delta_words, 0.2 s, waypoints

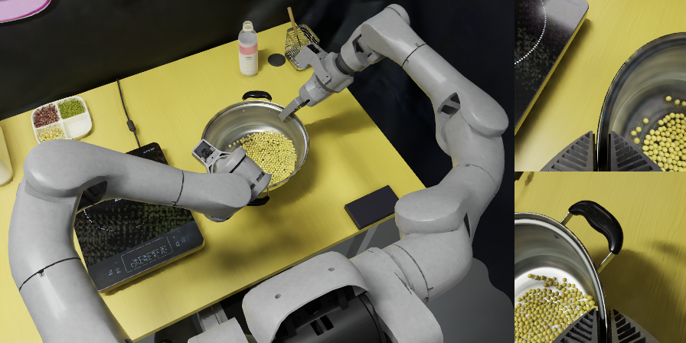R 78 985 790, -53 85 5, 63 35 69, 9. L -96 990 594, -21 85 49, 65 -25 72, 12. Camera 1128, 0 85 53, 100 0 0

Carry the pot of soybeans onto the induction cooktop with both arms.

R up 3 away 1 tipaway 0 close 9 L up 5 away 5 tipaway 1 close 12
